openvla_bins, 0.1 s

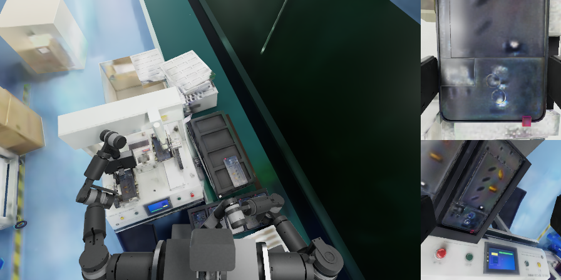R -13 422 1039, -30 59 75, -59 50 -63, 86. L -467 196 1150, 0 71 70, -93 25 -26, 75. Camera 1284, 1 -46 -89

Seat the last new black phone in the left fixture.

128 128 128 128 128 128 255 128 129 129 129 130 127 99
